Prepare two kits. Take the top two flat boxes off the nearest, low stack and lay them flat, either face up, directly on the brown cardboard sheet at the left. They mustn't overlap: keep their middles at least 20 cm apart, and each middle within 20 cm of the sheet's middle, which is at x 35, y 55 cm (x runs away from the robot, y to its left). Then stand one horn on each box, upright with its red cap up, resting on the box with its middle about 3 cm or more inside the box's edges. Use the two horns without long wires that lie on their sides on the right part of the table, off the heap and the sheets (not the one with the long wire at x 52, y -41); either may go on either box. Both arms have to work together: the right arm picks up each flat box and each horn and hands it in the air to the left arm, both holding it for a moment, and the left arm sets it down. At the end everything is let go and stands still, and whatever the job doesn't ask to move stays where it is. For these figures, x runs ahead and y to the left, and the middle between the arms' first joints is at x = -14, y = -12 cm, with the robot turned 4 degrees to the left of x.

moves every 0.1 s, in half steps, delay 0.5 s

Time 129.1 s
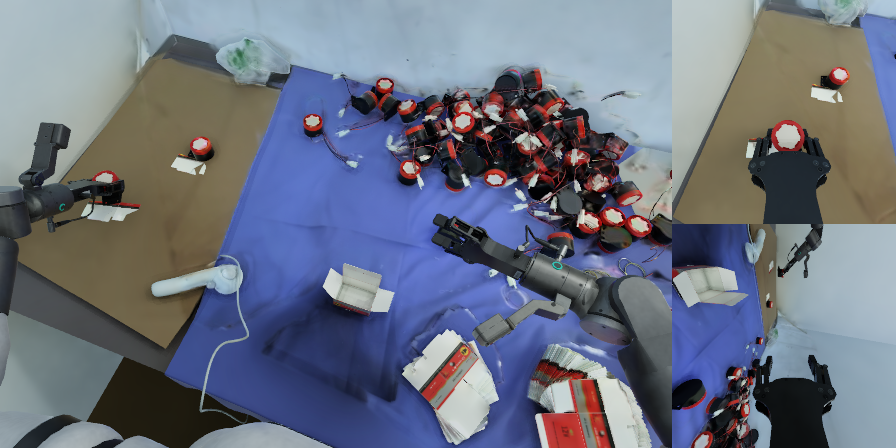C561 R543636329417514555481402496066e615627215 L370681381506570571600500492051e381633254

L502506499
L501504497
L499504498
L499504498
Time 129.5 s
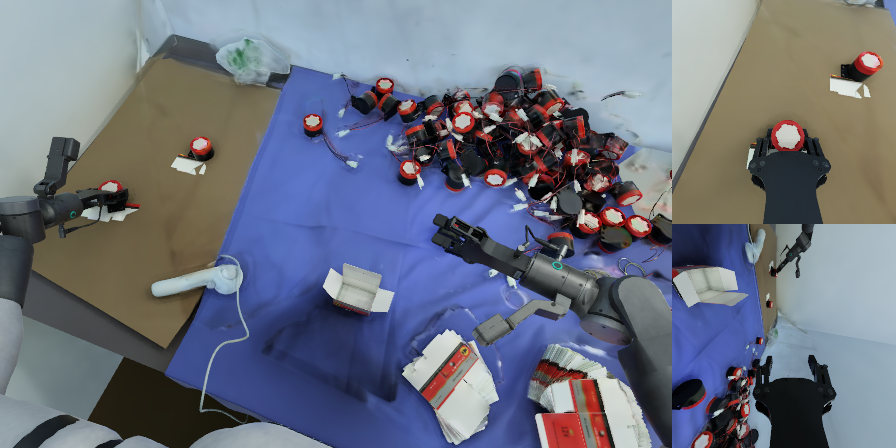C561 R543636329417514555481402496066e615627215 L366691383505571570600500492051e382633259

L499504498
L499504498
L499504498
L499504498
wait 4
L499506498
L500510500
L501510497500500500522
L500508496497500499522
L500506496497500499519
L501490506
L501488506
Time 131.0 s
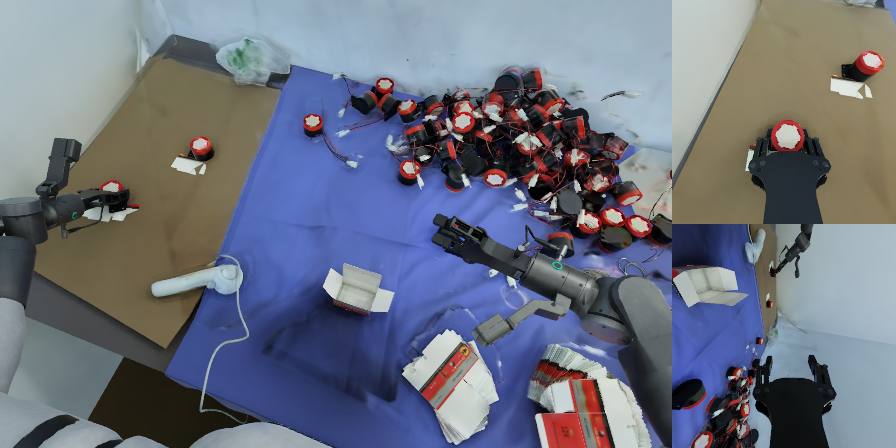C561 R543636329417514555481402496066e615627215 L367692384505570571600501492052e382634259

L502490505
L501494502
L500486496
L497474488
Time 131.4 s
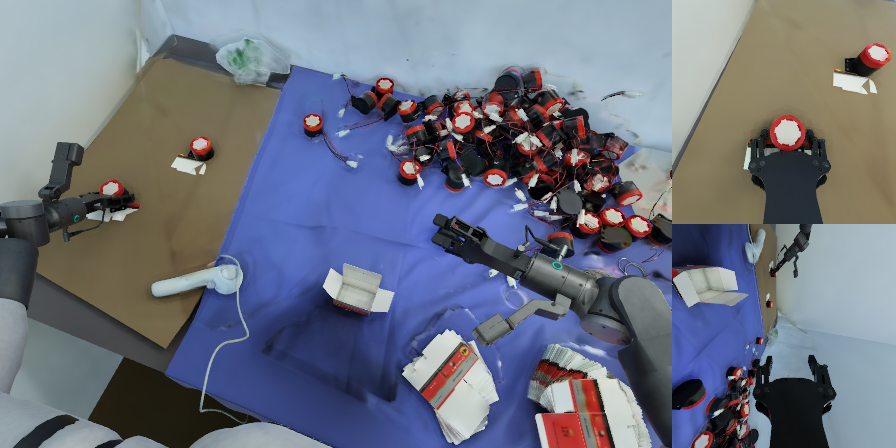C561 R543636329417514555481402496066e615627215 L367694383505572570600500492071e382634259

L497444473
L495422459
L493410455
L494412452
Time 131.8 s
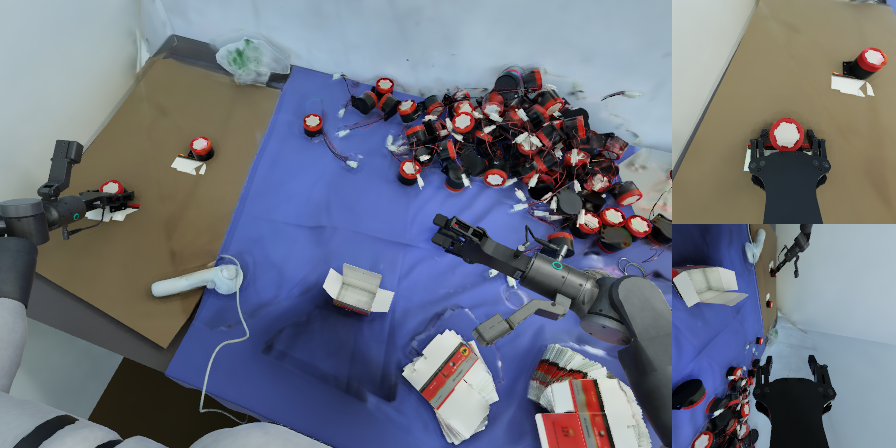C561 R543636329417514555481402496066e615627215 L367692383506571570600500492071e382633258

L496434467
L497458477
L499484487
L498496496
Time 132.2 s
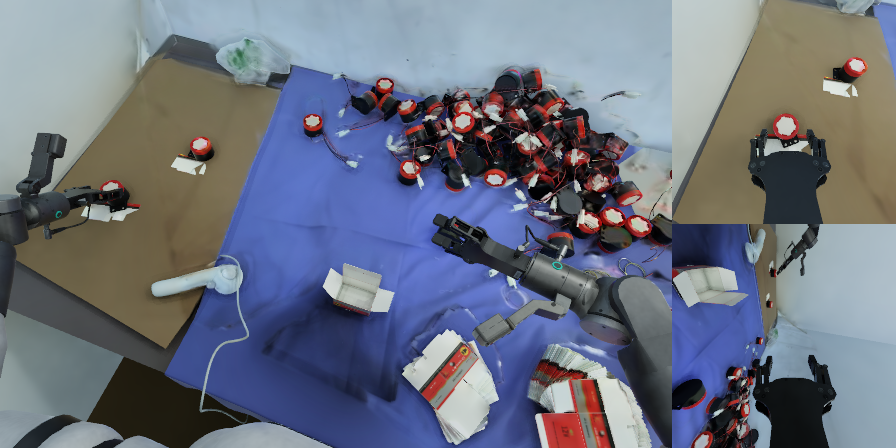C561 R543636329417514555481402496066e615627215 L366676375506571570600500492071e379631251

hold
hold
hold
hold
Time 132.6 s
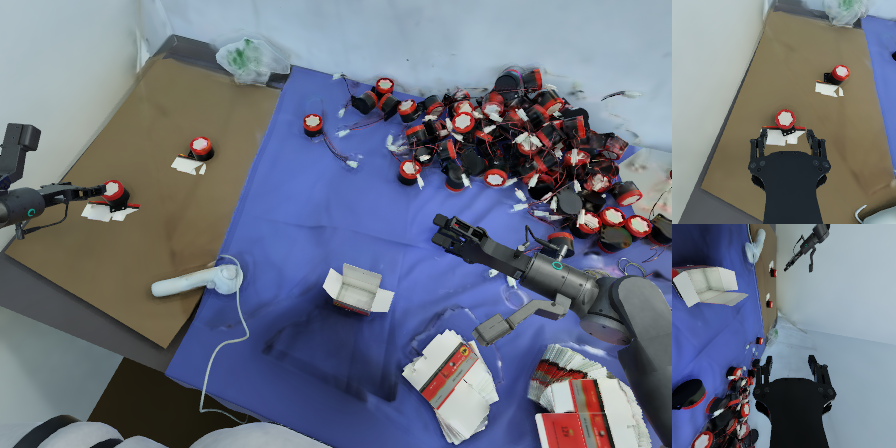C561 R543636329417514555481402496066e615627215 L366668371505571570600500492071e378629247

hold
hold
hold
hold
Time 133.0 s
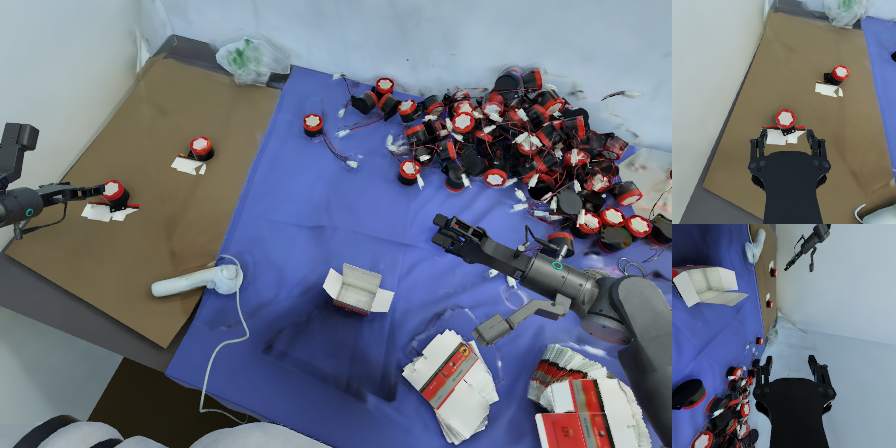C561 R543636329417514555481402496066e615627215 L366668371505571570600500492071e378629246

hold
hold
hold
hold
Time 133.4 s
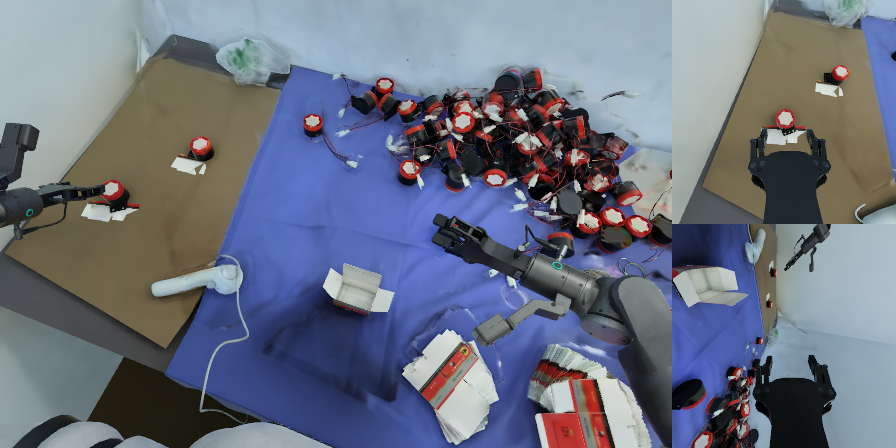C561 R543636329417514555481402496066e615627215 L366668371505571570600500492071e378629246

hold
hold
hold
hold
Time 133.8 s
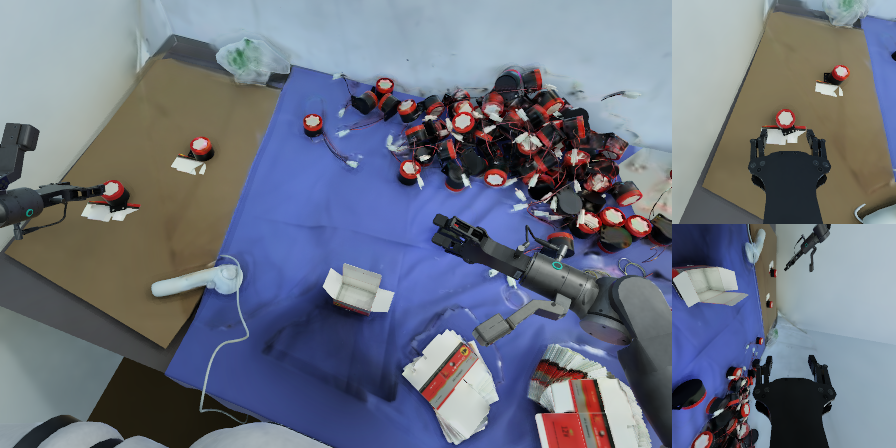C561 R543636329417514555481402496066e615627215 L366668371505571570600500492071e378629246

done
